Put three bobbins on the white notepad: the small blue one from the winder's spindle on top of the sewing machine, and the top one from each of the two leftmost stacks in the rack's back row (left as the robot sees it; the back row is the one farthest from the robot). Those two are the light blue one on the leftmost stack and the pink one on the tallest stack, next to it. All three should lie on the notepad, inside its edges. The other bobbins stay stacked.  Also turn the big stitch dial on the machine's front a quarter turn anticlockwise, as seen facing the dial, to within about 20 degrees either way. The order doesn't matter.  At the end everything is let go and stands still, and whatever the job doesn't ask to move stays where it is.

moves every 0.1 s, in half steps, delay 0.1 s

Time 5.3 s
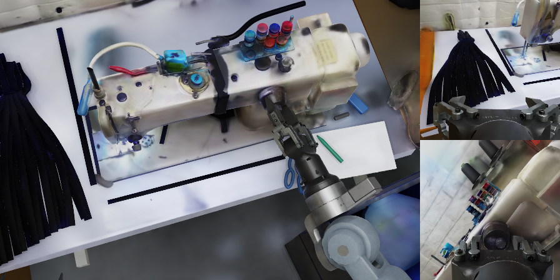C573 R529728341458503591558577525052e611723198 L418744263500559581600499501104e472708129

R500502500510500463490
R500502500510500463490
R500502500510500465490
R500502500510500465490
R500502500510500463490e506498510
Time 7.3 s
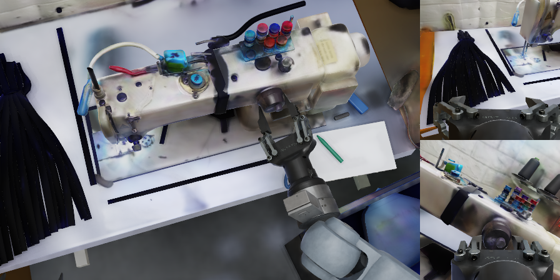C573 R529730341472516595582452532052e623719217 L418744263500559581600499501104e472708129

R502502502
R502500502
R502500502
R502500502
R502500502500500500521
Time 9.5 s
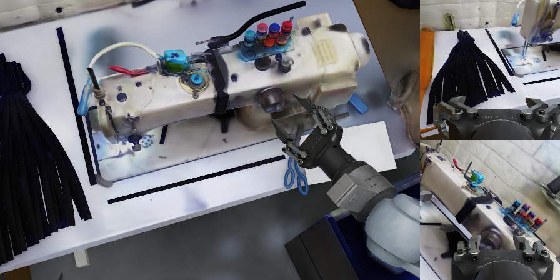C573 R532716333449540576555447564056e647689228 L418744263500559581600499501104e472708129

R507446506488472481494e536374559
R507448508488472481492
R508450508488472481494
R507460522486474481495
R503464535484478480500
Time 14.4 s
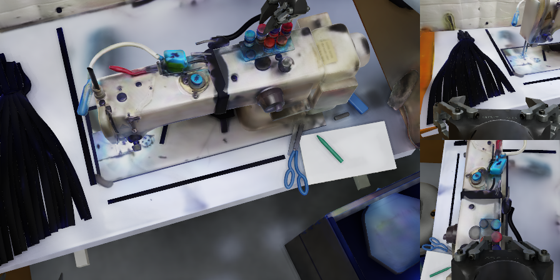C573 R524706365470595490469500595019e590609298 L418744263500559581600499501104e472708129

R499452504
R497466503
R497486503e491488496
Re490494498
R499498504
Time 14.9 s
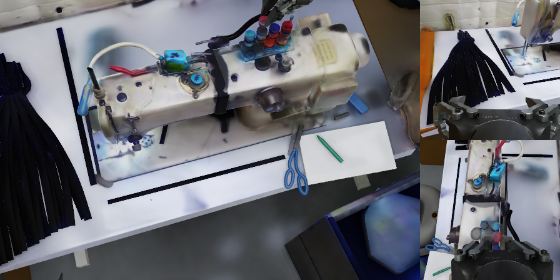C573 R524700365470595490470500595019e590606297 L418744263500559581600499501104e472708129

R499498504
R500498502
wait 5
R511502488
R519504478
R537506461
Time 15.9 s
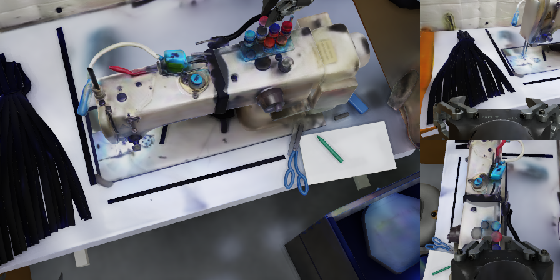C573 R524700365470595491469499595019e591605296 L418744263500559581600499501104e472708129

R546508449
R544508448
R543512446
R545514444
R545514442
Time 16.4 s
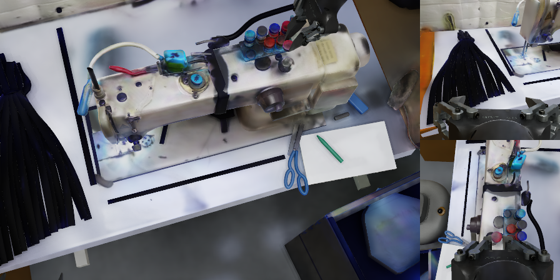C573 R535702353470595492470499595019e604602288 L418744263500559581600499501104e472708129

R541524443
R539534445
R534536448
R529542451
R526550455
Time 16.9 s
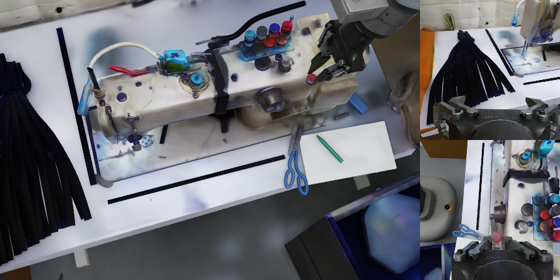C573 R545709341470595492470499595019e617603280 L418744263500559581600499501104e472708129

R527554453
R525556458
R524560464
R522560466
R519566471e523536505
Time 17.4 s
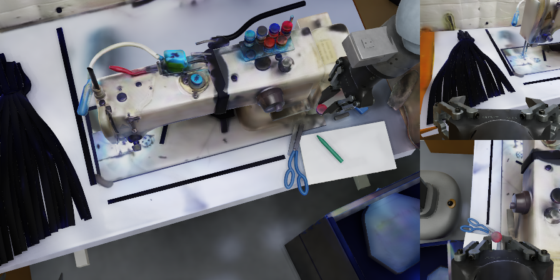C573 R552723332470595492470498595019e624608277 L418744263500559581600499501104e472708129

R516572481e518540512
R518572483
R518570485
R518574485
R519574486
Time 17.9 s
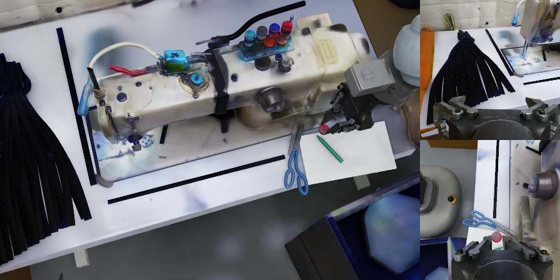C573 R556740328470595492469498595019e627616279 L418744263500559581600499501104e472708129

R519574486
R519574488
R519572488
R514544491
R510538494e502526509
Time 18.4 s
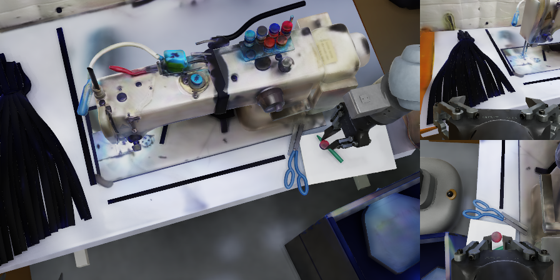C573 R560757325470595491469499595019e626623284 L418744263500559581600499501104e472708129

R504542499e499530512
R508546493
R507536495
R505528497
R502522498
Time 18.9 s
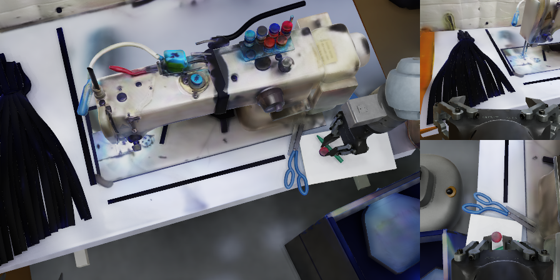C573 R561766325470595491470499595019e626628287 L418744263500559581600499501104e472708129

R502518498
R502516500
R500514500
R500514500
R500514498
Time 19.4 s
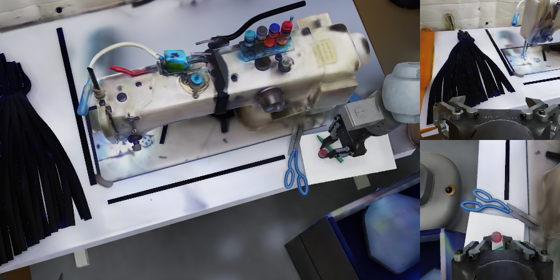C573 R562770325470595491470499595019e624630289 L418744263500559581600499501104e472708129

R500514498
R500508498
R500504498
hold
hold
R500502498498500500516
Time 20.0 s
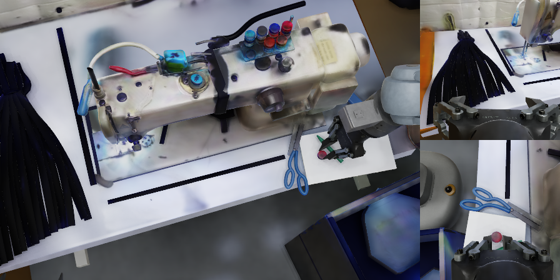C573 R562772325470595491470499595019e624631290 L418744263500559581600499501104e472708129

R500502500500500500516
R500500500500500500513
hold
hold
hold
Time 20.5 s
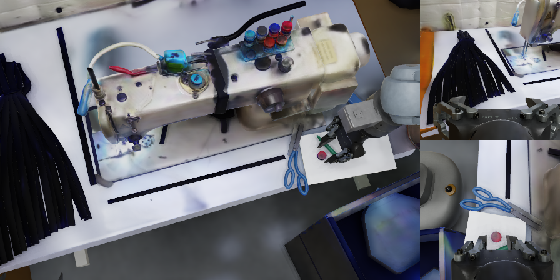C573 R562772325470595491470500595034e624630289 L418744263500559581600499501104e472708129

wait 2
R502488500
R503476503
R500444508
R496418509
R482398515
R476394515
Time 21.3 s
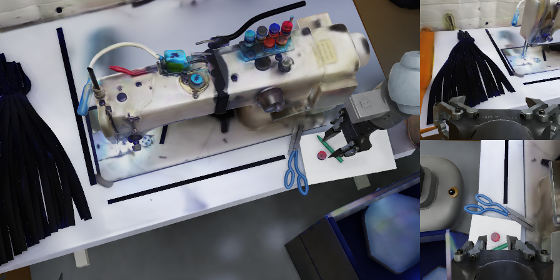C573 R561760325470595490470501595034e627625285 L418744263500559581600499501104e472708129

R472392516
R471390518e515472468
R471390518e510474472
R471390520
R469396530
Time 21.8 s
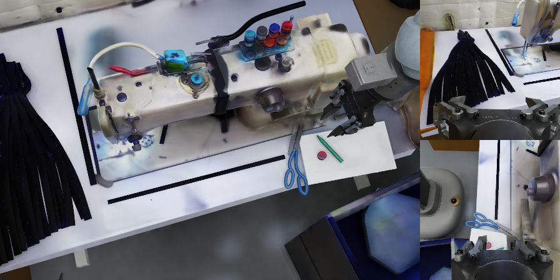C573 R555732328470595490470501595034e629617278 L418744263500559581600499501104e472708129

R465402546
R462410559
R460414569
R453428574
R448442577
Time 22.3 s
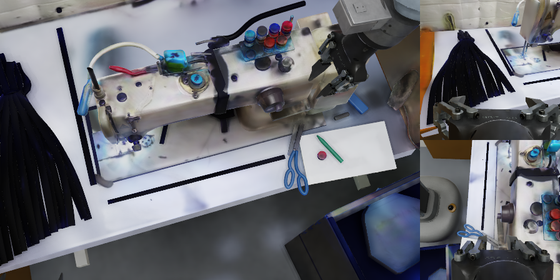C573 R545709339470595490469500595034e620608281 L418744263500559581600499501104e472708129

R448466569e439496544
R450484561
R450492552
R470494534
R475494529
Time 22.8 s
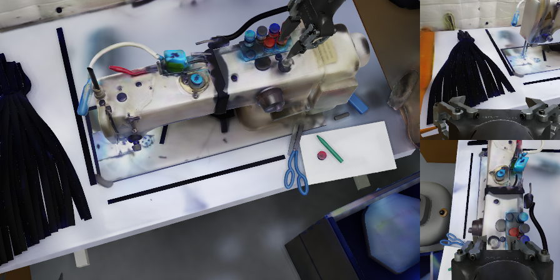C573 R532702354470595490469500595034e605606291 L418744263500559581600499501104e472708129

R471496530
R465496531
R474498527
R481498522
R484498517
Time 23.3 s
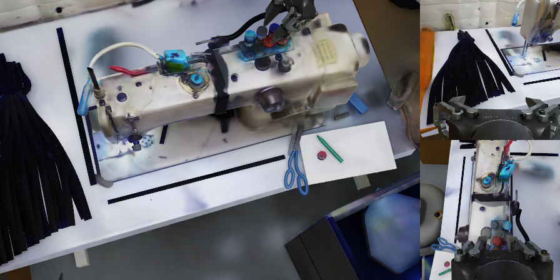C573 R525701360470595491470500595034e597608295 L418744263500559581600499501104e472708129

R487498514
R490498510e479494504
R490498510e477492503
R491498512
R491496512
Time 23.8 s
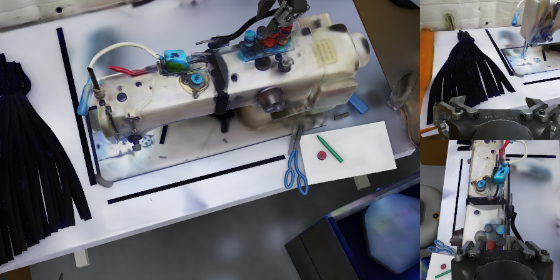C573 R522701363470595490470500595034e592607297 L418744263500559581600499501104e472708129

R492498508
R493500505
R495500503
hold
hold
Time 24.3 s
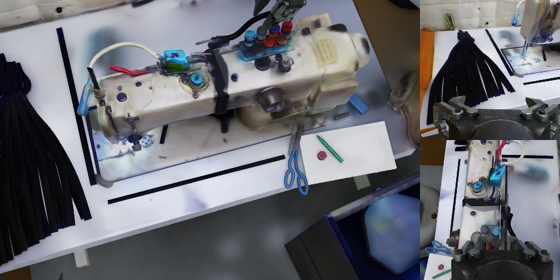C573 R521700365470595491470500595034e590608298 L418744263500559581600499501104e472708129

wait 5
R495516497
R489532494
R488538491
R489534494
R493524496
R497518497
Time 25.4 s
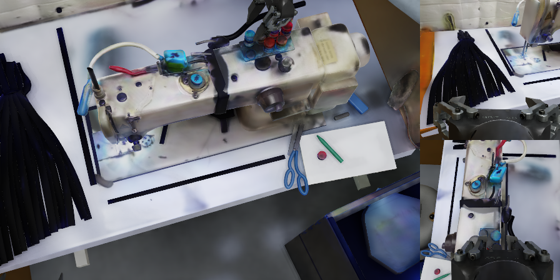C573 R518707364470595491469500595034e589610299 L418744263500559581600499501104e472708129

R498508498
hold
R500500500500500500476
R500500502500500500476
R500500502500500500483
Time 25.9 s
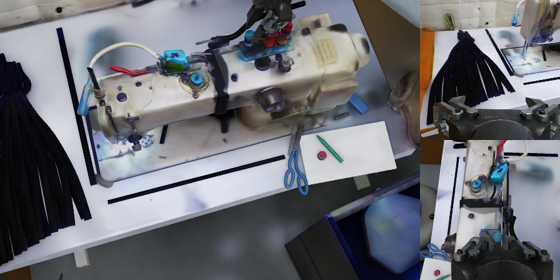C573 R518709363470595491469500595023e589610300 L418744263500559581600499501104e472708129

R500500500500500500492
R500500500500500500492
R500500500500500500492
R500490500
R500482500
R500464502
R499452504
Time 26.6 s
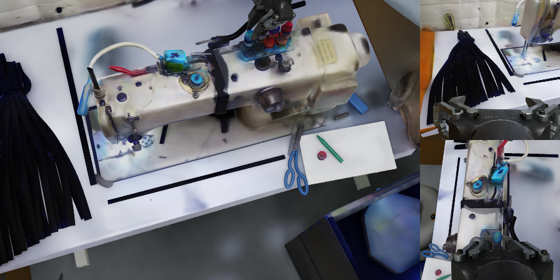C573 R518707363470595490469500595019e589610299 L418744263500559581600499501104e472708129

R499466504
R499488504
hold
hold
R514500491
R527500481
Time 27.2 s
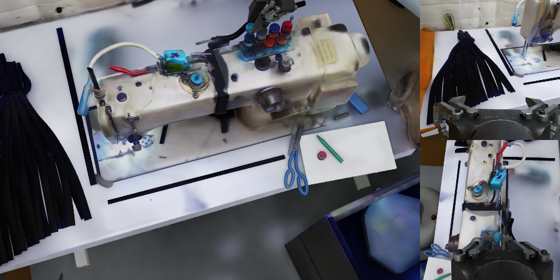C573 R518702363470595490469500595019e590608298 L418744263500559581600499501104e472708129

R546500469
R554500459
R557502453
R555504453
R557504453
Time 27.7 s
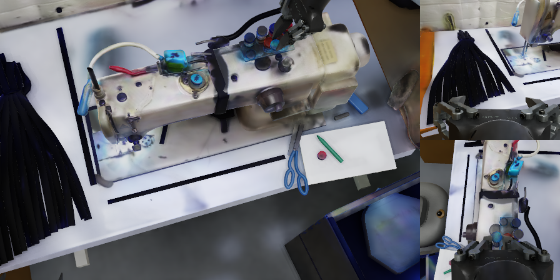C573 R530703354470595491469500595019e602605291 L418744263500559581600499501104e472708129

R557504453
R537502469
R533514470
R545526465
R554534459
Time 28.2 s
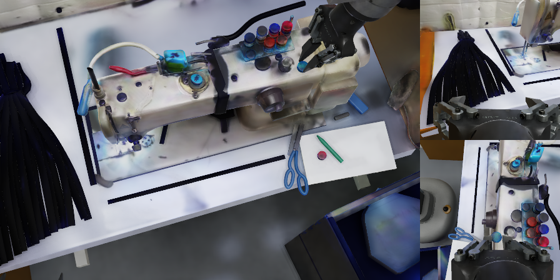C573 R542705345470595491469500595019e614605283 L418744263500559581600499501104e472708129

R530518474
R526524477
R537536473
R545548463
R528530475
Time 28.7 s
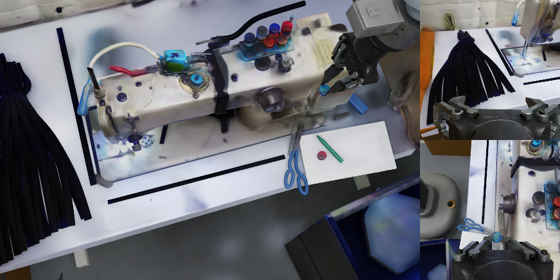C573 R552714337470595491470500595019e624609278 L418744263500559581600499501104e472708129

R527534481
R534546483
R540558474
R525536481
R521540488
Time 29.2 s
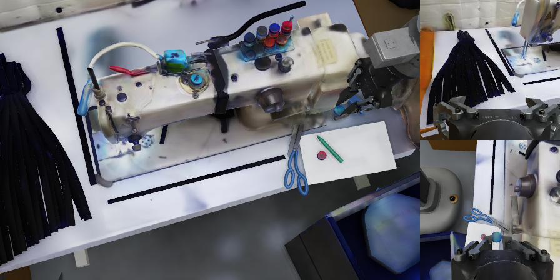C573 R561725332470595491470500595019e631614274 L418744263500559581600499501104e472708129

R528554496
R537568490
R524546493e515528499
R524544495e515528499
R527556498
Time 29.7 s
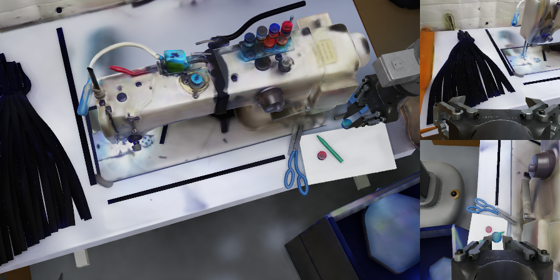C573 R567737331470595491469500595019e634620274 L418744263500559581600499501104e472708129

R534568495
R526546495
R526546495
R529556498
R537570492
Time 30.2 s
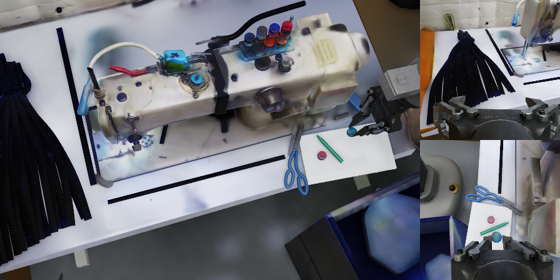C573 R573750330470595491469499595019e635625276 L418744263500559581600499501104e472708129

R526548495
R519542496
R514544501
R515544497
R511534498
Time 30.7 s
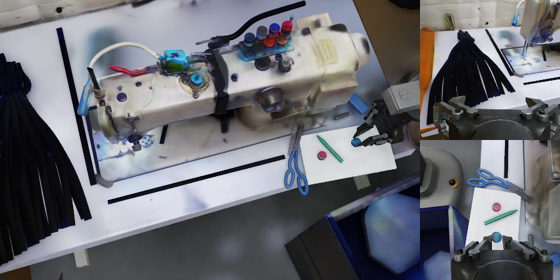C573 R578763329470595491470500595019e634630279 L418744263500559581600499501104e472708129

R508528500
R506522501
R504518501
R502514500e502512502
R502514500
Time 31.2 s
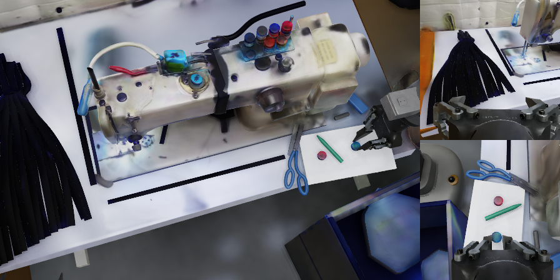C573 R580769329470595491469500595019e632632282 L418744263500559581600499501104e472708129

R504514501
R504514501
R500512502
R500508502
hold
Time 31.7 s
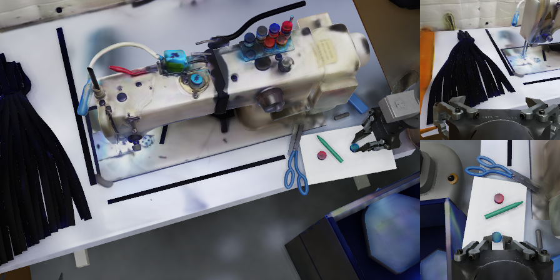C573 R580772329470595491469500595019e632634283 L418744263500559581600499501104e472708129

hold
hold
hold
R500500500500500500516
R500500500500500500516
R500500500500500500513
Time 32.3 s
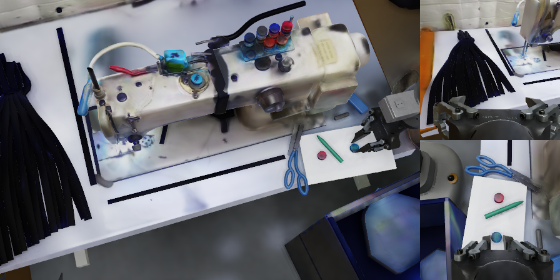C573 R580772329470595491469500595026e632634283 L418744263500559581600499501104e472708129

hold
hold
hold
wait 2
R502486500
R504474501
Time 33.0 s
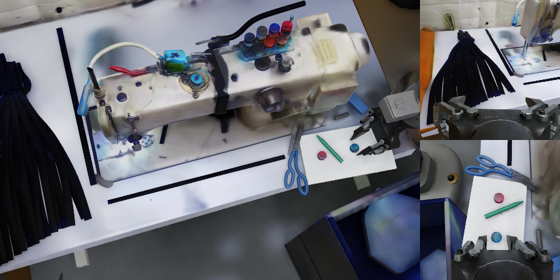C573 R580772329470595490469500595034e632634282 L418744263500559581600499501104e472708129

R492446500
R480426498
R452412496
R437410490
R428410484
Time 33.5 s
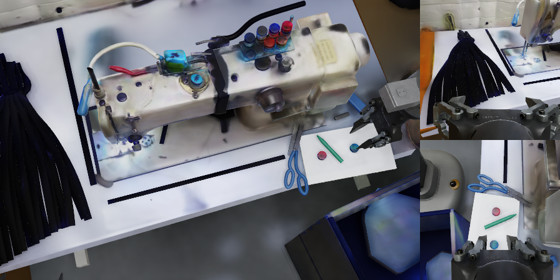C573 R574756328471595490470500595034e635628277 L418744263500559581600499501104e472708129

R425410486
R425408486e498476489
R427408488e495476493
R424412492
R426414494
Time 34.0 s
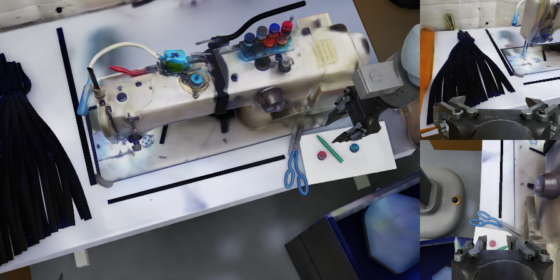C573 R556733325470595490470500595034e633621275 L418744263500559581600499501104e472708129

R421424505
R415430516
R412438526
R414442530
R426456529
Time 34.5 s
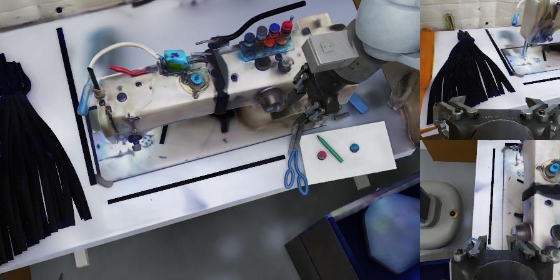C573 R533714327470595490469500595034e621611281 L418744263500559581600499501104e472708129

R436470529
R441478528
R466486517
R465494521
R451498528
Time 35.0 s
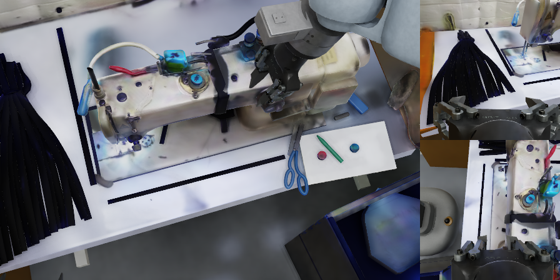C573 R518708333470595491469500595034e608606289 L418744263500559581600499501104e472708129

R437496533e430488528
R462496524e452488514
R470498524
R466500525
R463500521
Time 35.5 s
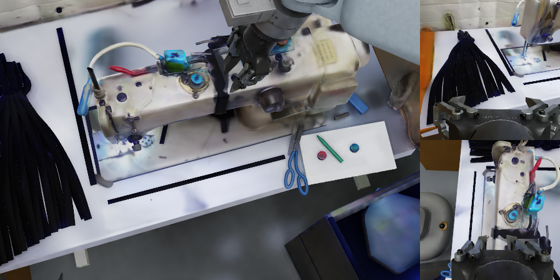C573 R507707340470595491469500595034e596605294 L418744263500559581600499501104e472708129

R471498518
R476500515
R481500510
R486500507e477492501
R490498508e478490499
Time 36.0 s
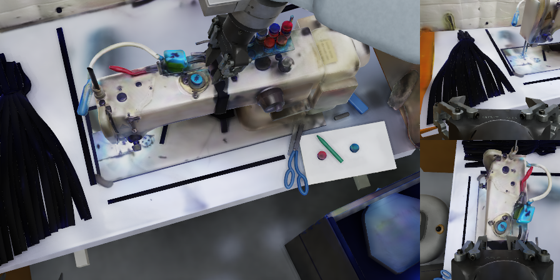C573 R500707343470595490469500595034e588606297 L418744263500559581600499501104e472708129

R492498510
R492496510
R490498506
R490500506
R493500503
